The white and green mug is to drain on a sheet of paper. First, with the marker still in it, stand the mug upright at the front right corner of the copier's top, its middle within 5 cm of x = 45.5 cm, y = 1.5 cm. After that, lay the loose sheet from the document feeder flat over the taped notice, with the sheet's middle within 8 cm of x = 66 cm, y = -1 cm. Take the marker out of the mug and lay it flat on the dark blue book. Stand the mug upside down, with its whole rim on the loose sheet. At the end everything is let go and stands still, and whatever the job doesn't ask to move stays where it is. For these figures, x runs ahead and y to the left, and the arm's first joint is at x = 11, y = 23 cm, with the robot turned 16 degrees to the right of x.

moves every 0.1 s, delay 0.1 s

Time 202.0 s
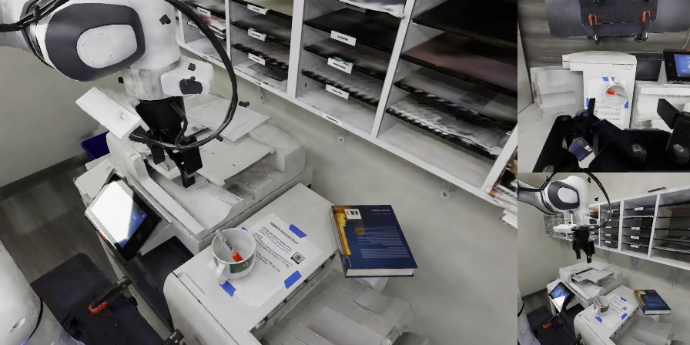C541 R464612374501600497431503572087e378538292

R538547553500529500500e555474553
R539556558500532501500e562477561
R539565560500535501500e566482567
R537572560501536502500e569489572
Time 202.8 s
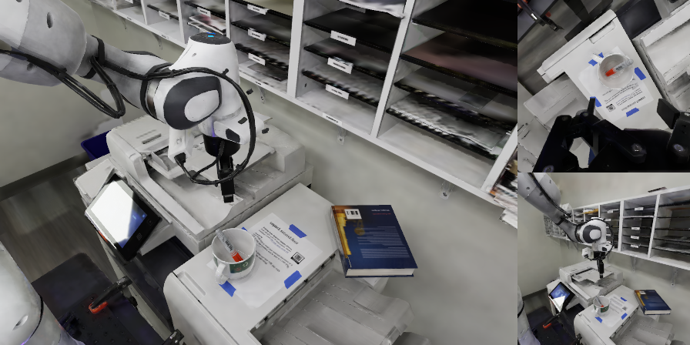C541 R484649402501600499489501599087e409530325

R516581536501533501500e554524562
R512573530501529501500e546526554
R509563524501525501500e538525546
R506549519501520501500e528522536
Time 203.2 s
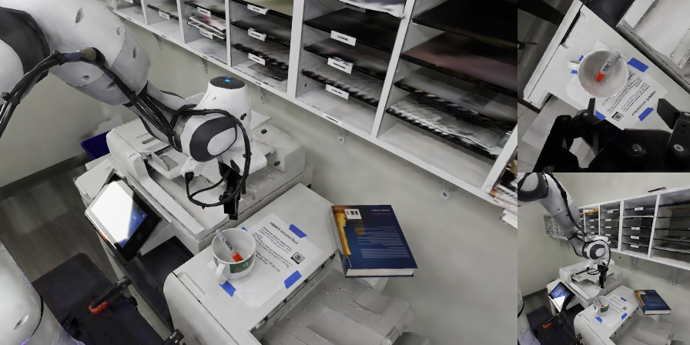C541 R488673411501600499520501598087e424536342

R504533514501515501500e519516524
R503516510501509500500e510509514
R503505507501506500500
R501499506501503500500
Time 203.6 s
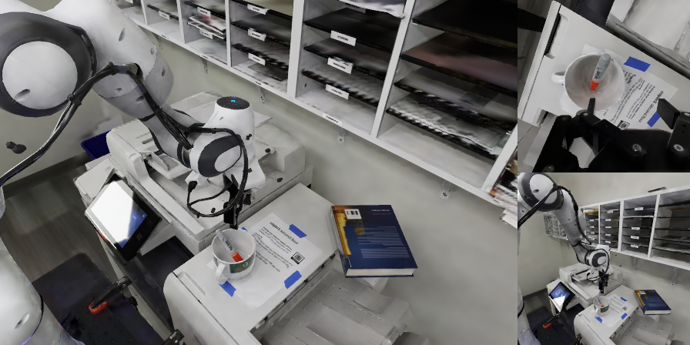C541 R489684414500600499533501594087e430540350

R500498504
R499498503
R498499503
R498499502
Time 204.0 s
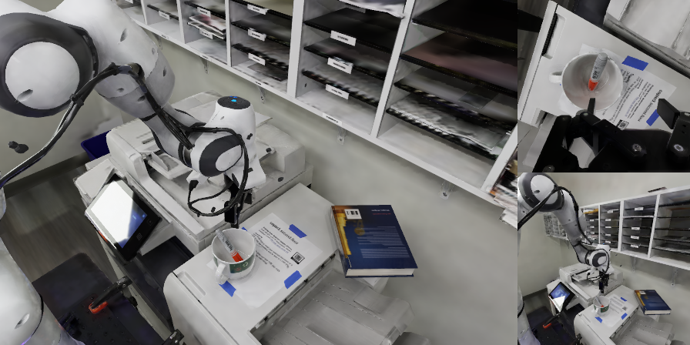C541 R490684415500600500534500594087e430541350

R499499502
hold
hold
hold
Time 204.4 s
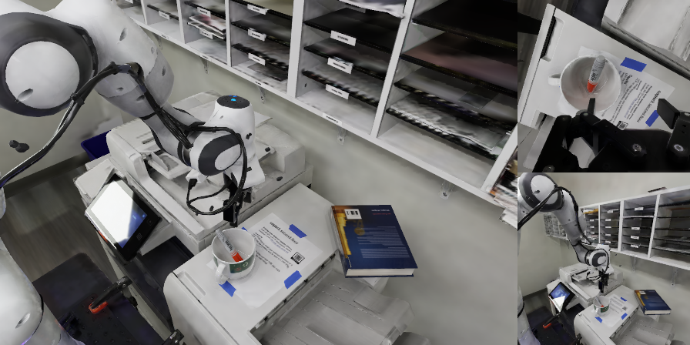C541 R489684416500600500535500594087e430541350

hold
hold
hold
hold
R499512499500500500460
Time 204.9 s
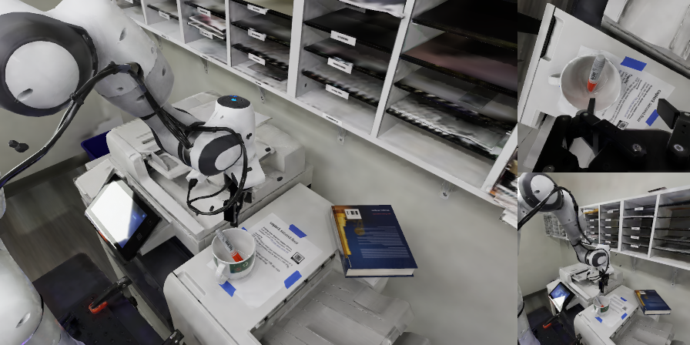C541 R489684415500600500535500594087e430541350

R499524499500500500460
R498535500500500500460
R499542501500500500460
R499545501500500500469
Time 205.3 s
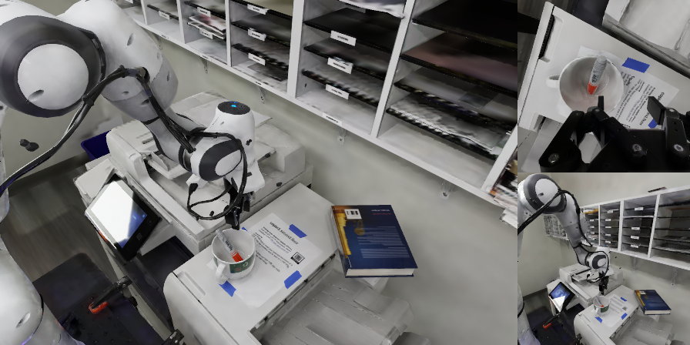C541 R489690415499600499535501594056e433544353

R500545502500500500479
R501537504501500499488
R502530505
R502520505
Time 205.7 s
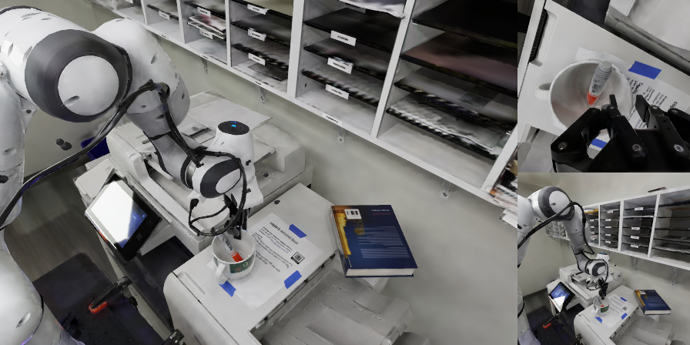C541 R488701414499600499535501594034e437548358

R502512504
R502507504
R501504503
R501502503501501500466
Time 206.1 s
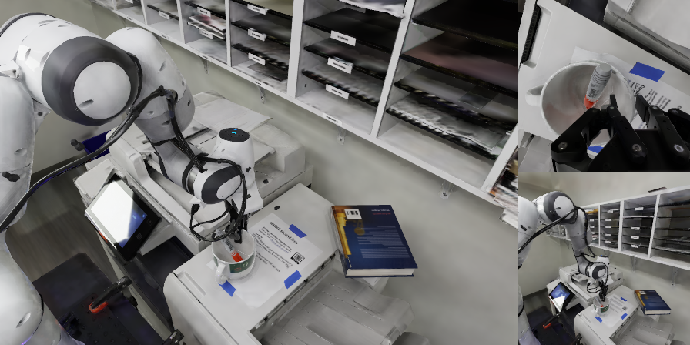C541 R488705415500600499535501594034e439551361

R501502502501501500466
R501502502500500500469
R500503502500500500479
R500503501500500500489
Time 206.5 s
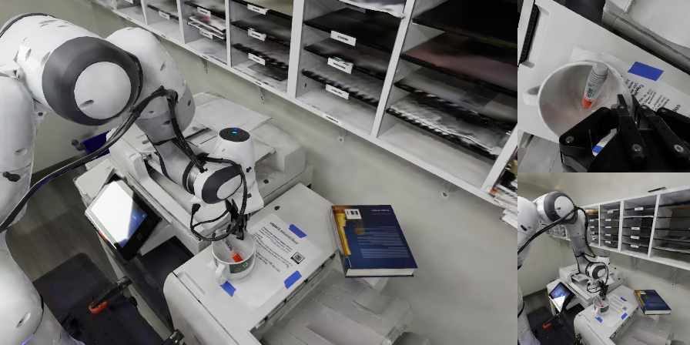C541 R489704415500600500535500594006e439551361

R499503500500500500494
R499503500500500500494
R499503500500500500494
R499503500
R499503500
R499503500
R499503500
R499500500
R499497500
R499490500
R499483500
R499473500
R499463500
R498465499
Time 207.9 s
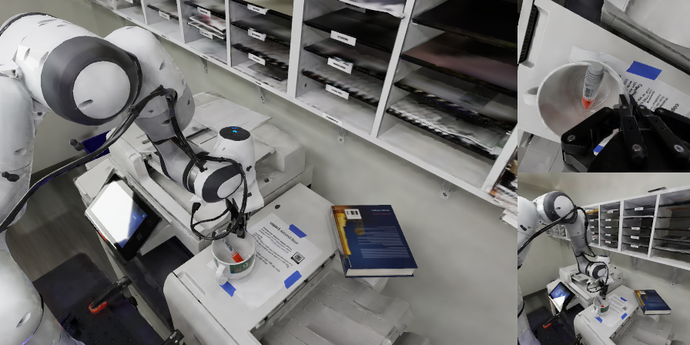C541 R489703416500600500536500593006e438550360

R497470498
R496476497
R495480496
R495482495
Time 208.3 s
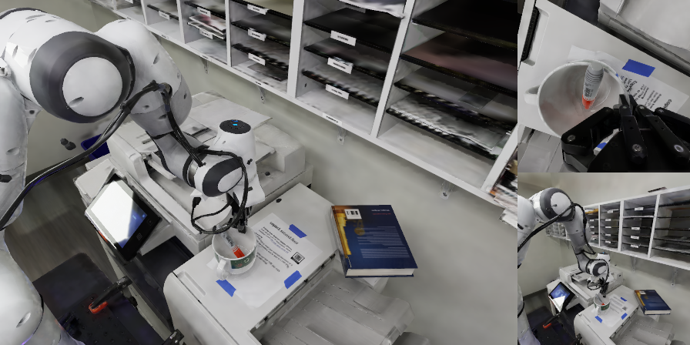C541 R490700417500600500536500593006e437549359

R495482495
R496483496
R497486497
R499491498
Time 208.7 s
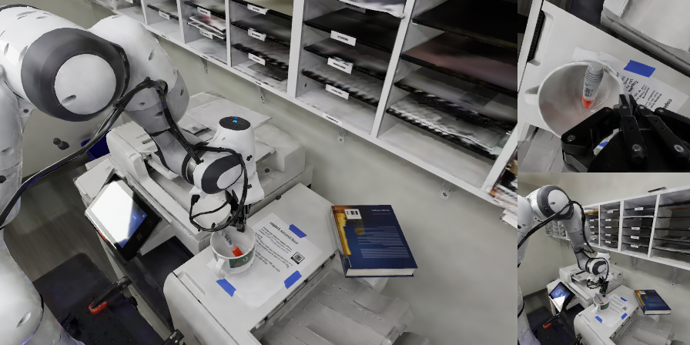C541 R489697416499600500536501593006e436547357

R500496499
hold
R501503500
R502503501
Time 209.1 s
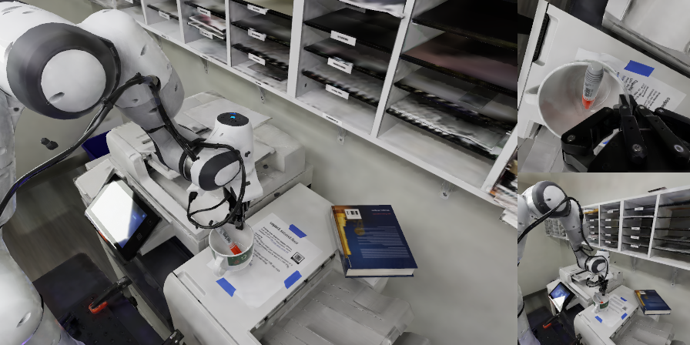C541 R488694415499600500536500593006e434545355

R502503501
R503503502
R503503502
R500504492500492500495
R497504482500485500495
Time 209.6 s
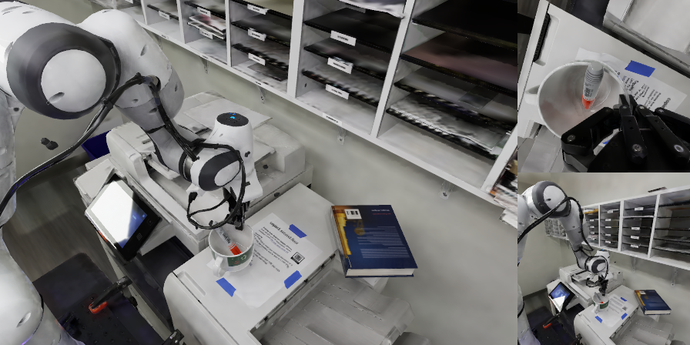C541 R488695415500600499535501594006e434545355

R494505472500479500495
R493504466501475500495
R492501465502474500495
R491497465503473500495
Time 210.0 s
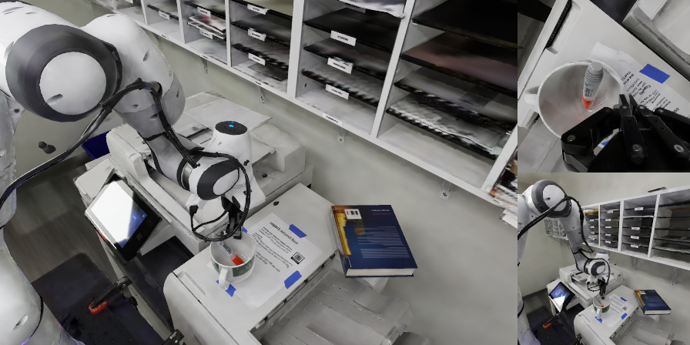C541 R487698408499600497517503598006e435545354

R490495465503473499495
R489494465503472499495
R489495465503472499495
R489495466503472499495
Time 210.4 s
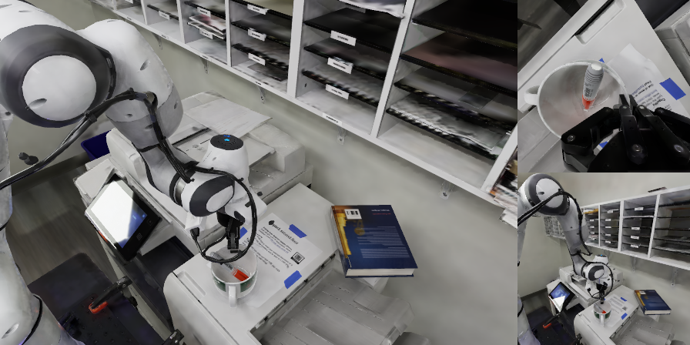C541 R484699398499600497491503600006e436543349

R490495466503473499495
R491495466503473499495
R492499471503474498495
R494503475503475498495
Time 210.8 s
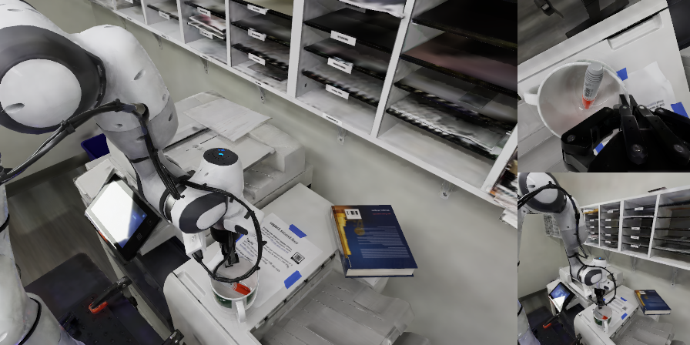C541 R481700387498600498466502594006e436541344

R496508485502480498495
R499512493502485498495
R502512499503490498495
R504513501503494498495
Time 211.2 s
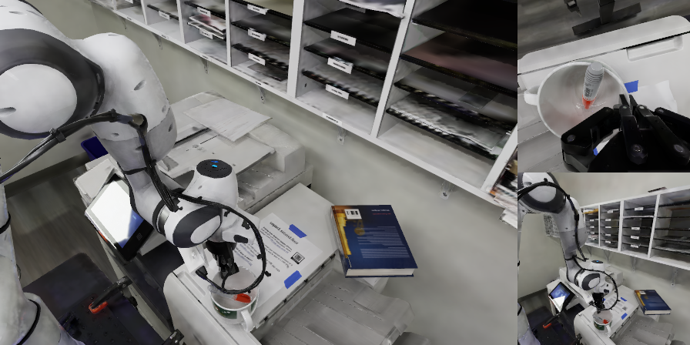C541 R479702382499600497450502586006e437541343

R505509501502496499495
R506506500502497499495
R507504500502498499527
R507504500502498499527
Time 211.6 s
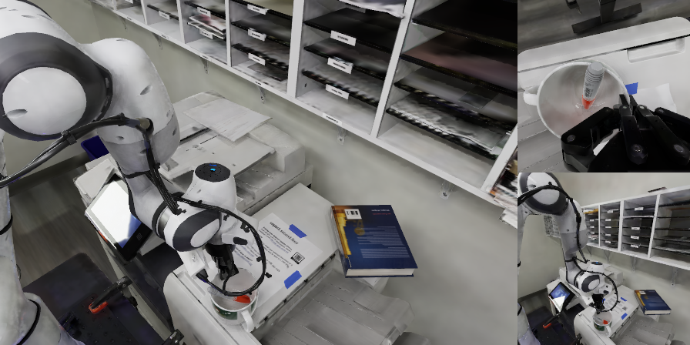C541 R478704382499600498448501585006e438542343

R507504500502498499525
R506504500502498499516
R505499499501498499507
R503493499
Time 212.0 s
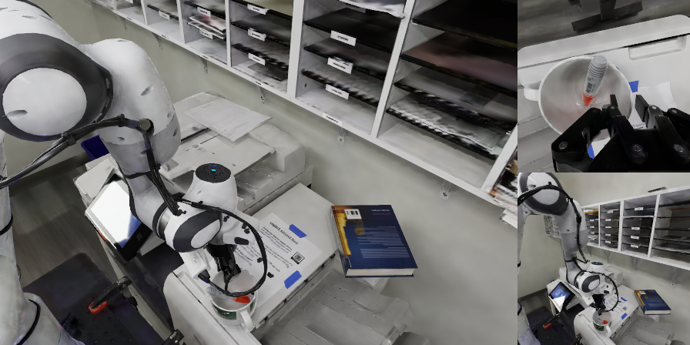C541 R480704382500600499446501584032e438542343

R501479500
R500465501
R497445502
R494430502
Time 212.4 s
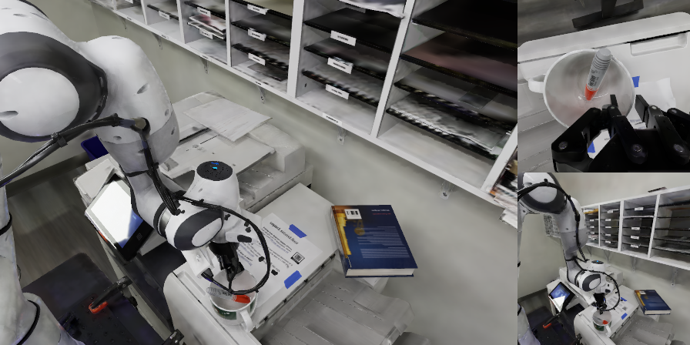C541 R482700383501600500445500584032e436540341

R490422507500501501508
R487419510500501501508
R484420513500500501512
R483422515499500501506
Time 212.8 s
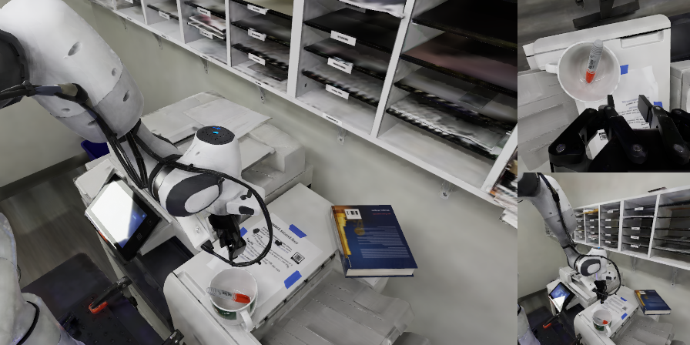C541 R483680386501600500446500584041e421533333

R484444512500500501505
R485466508
R486486504
R487497502
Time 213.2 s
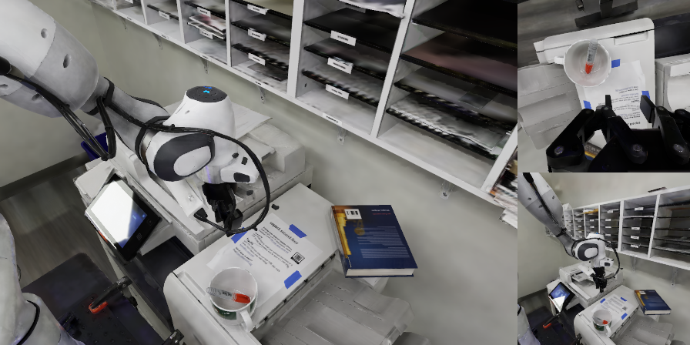C541 R482664389502600500445502584046e407530327

R488500502500501503500
R488500502
R490499502
R493498502
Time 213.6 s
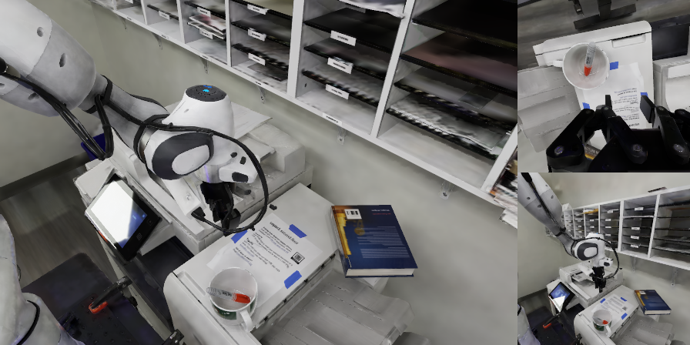C541 R480664389501600500446501584046e407530326

R496498501
R498497499
R500498499
R500498499
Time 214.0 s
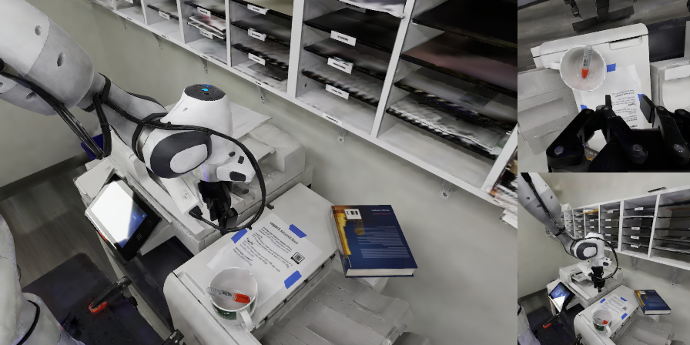C541 R478664390500600500446500584046e406529326

hold
hold
hold
hold
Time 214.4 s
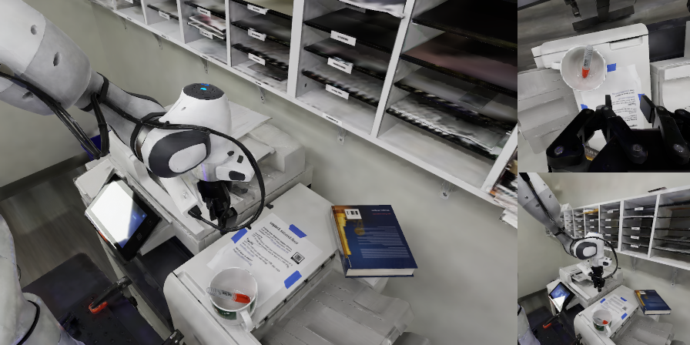C541 R478664390500600500446500584046e406529326

hold
R501501504501501500500e503500502
R504500517503504500500e509501505
R508500537507508499500e518502510
R513501561510513499500e529505519
R518505584514519500500e541509530
R521511601516525501500e551514544
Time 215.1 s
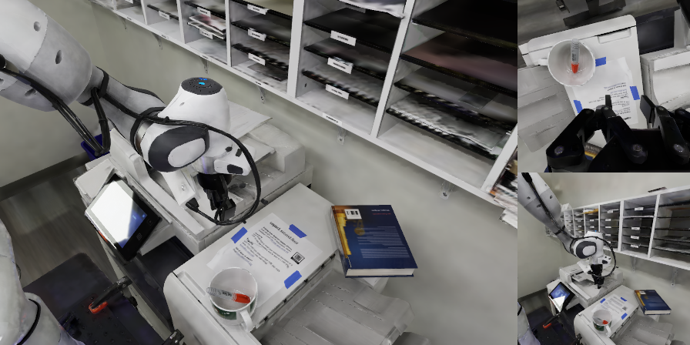C541 R478662399501600507451495587046e408530328

R524517614517530502500e555521557
R523524623517534503500e554528570
R521531628517536503500e546537583
R518537630517538503500e533546593
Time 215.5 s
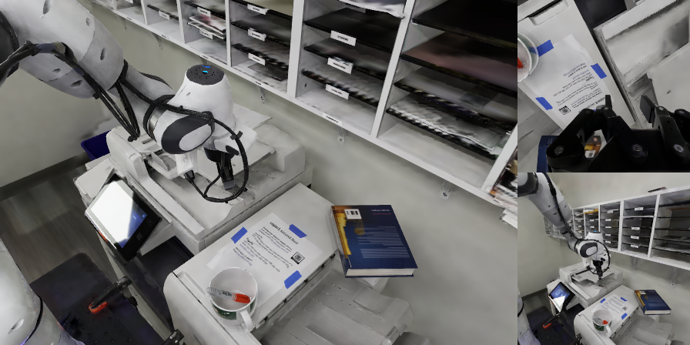C541 R480662431503597525477477594046e417534340

R513542630518538501500e518554599
R506544627518538500500e502561600
R498543622519536498500e486567598
R489539616520533497500e472572591
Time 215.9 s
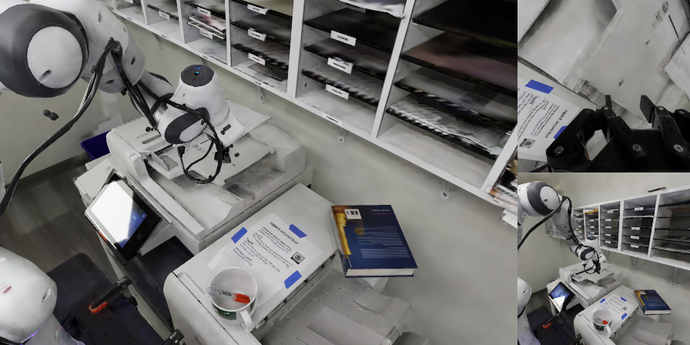C541 R478669467512591540513458590046e421545363

R481533609521529496500e461574582
R473526600522525495500e453574570
R467520590522521495500e450572558
R464515578521517495500e450567546
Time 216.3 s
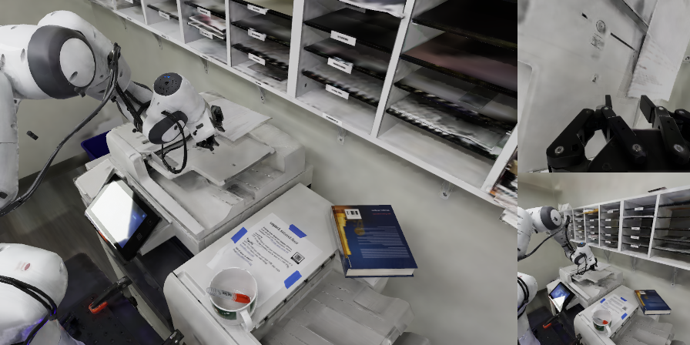C541 R467675497525581553536441573046e410561383

R466511565520513496500e455560535
R472508550517510496500e464551526
R485507535512507497500e476540518
R498507521507505497500e486528512
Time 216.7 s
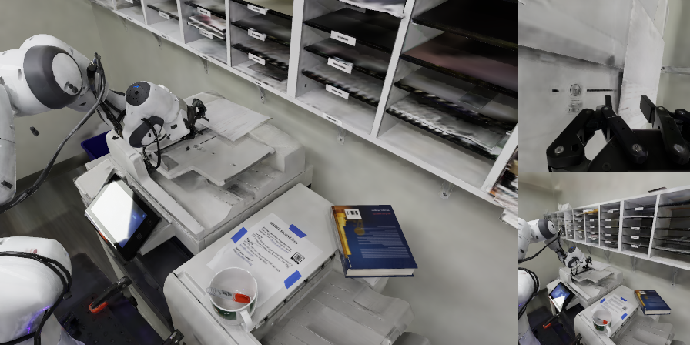C541 R452676514533570563542429557046e397574392

R506506512504504498500
R509506506503503498500
R507507505502501498500
R505508504
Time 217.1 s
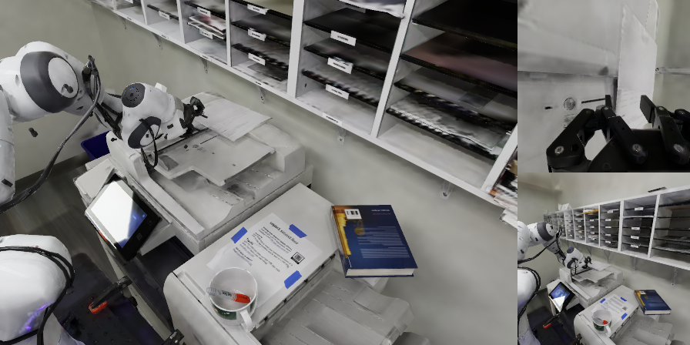C541 R451676518535568565544427552046e394578394

R505509503
R505509503
R504507502
R502504502
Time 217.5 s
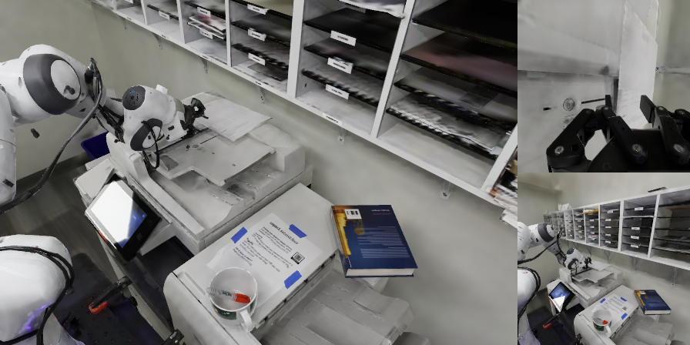C541 R452678518536567565543426552046e394579394

hold
R499498501
R498497500
R498498499
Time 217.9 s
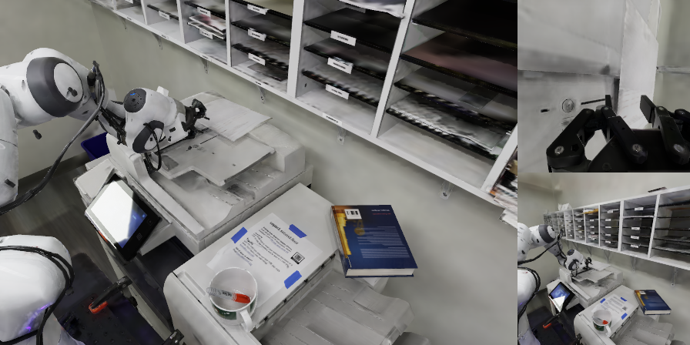C541 R453678519537566566542425551046e395581395

R498499498
R499500498
R499500498
R499499498
R499499498
R499499498
R499499498
R499499498
R500499498
R500500498
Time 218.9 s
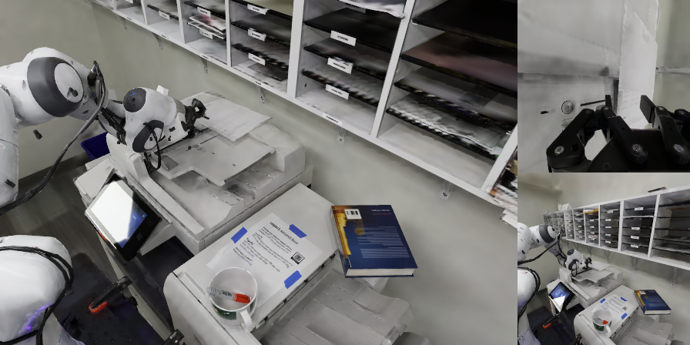C541 R453678519536566566543425551046e395581395

R500500498
R500501498
hold
hold
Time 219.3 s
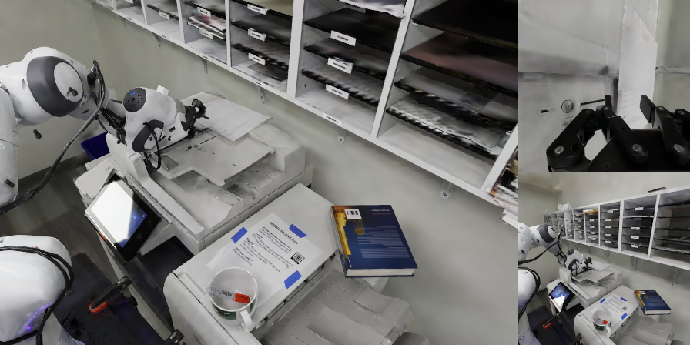C541 R453678519536566566543425551046e395580395

hold
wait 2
R502504503502503498510
R504508506504505497510
R507512509506507496508
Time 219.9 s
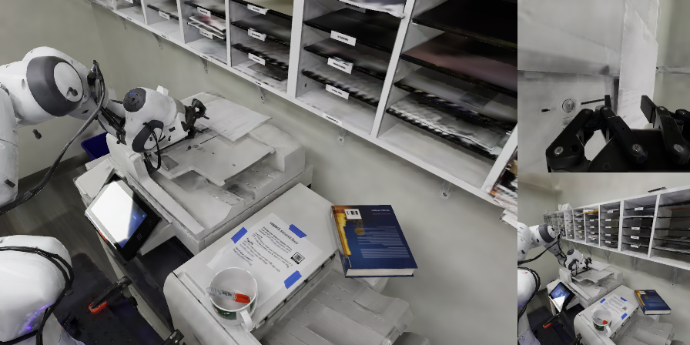C541 R453678518537566566543425551052e394581395

R508515513508509495500
R509516518509510494500
R508515521510510493500
R503511521509507494500
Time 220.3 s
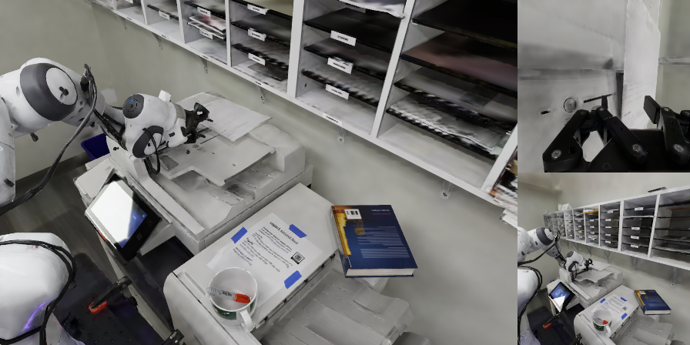C541 R456682518544563564545423545056e389587396

R497507521507503496500
R496503521506501498500
R500498521505501499500
R504496522504501499500
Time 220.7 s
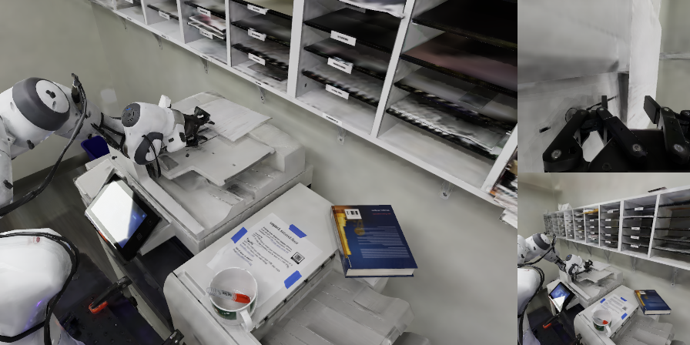C541 R457685520548559565543420541056e384597398

R504498524504500500500
R503500525504500500500
R502502526503500500500
R504503527503500500500
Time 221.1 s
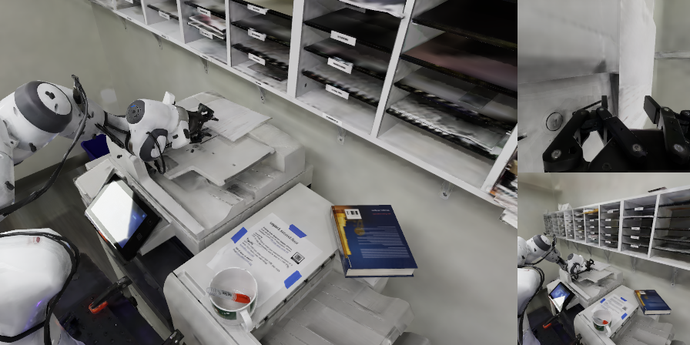C541 R461684523549558565543419540056e385600398

R503503528503500500500
R500503528504499500500
R498504527504499500500
R495504524504499500500
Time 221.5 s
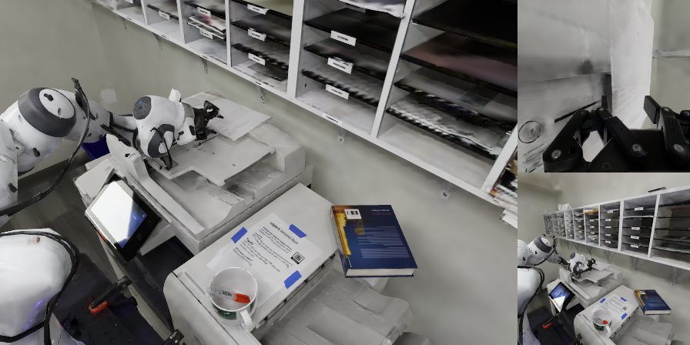C541 R465683527550558564543419540056e386605399

R493504520503499500500
R490504517503499500460
R488504515503499500460
R487504514503499501460
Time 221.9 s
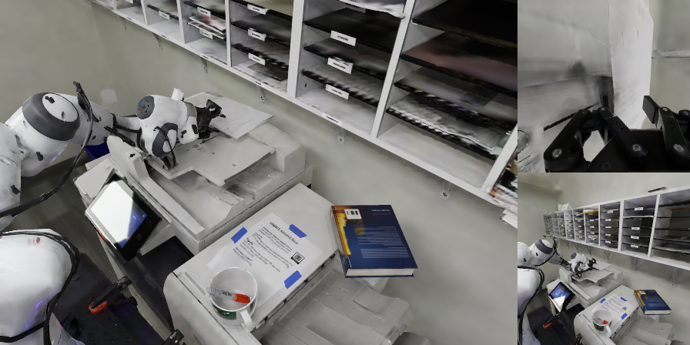C541 R466684529550558565543419539049e387608400

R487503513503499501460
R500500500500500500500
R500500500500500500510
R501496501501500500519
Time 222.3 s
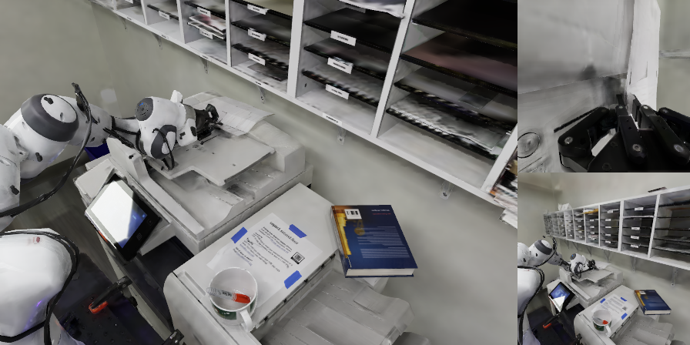C541 R465686529550559564543419540012e386609399

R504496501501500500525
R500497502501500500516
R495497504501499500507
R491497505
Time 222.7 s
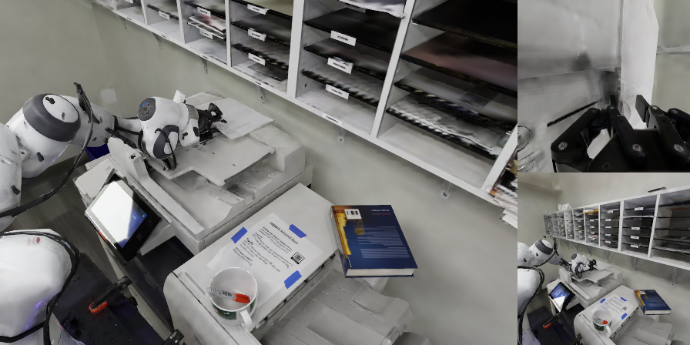C541 R468685528551558563544419539034e387609400

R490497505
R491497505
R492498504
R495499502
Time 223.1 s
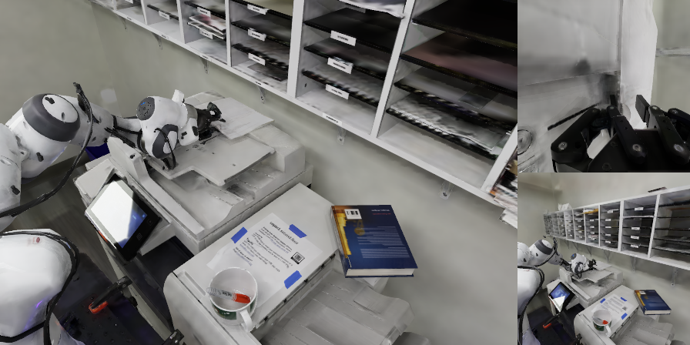C541 R466685529550558564544419539034e387609400

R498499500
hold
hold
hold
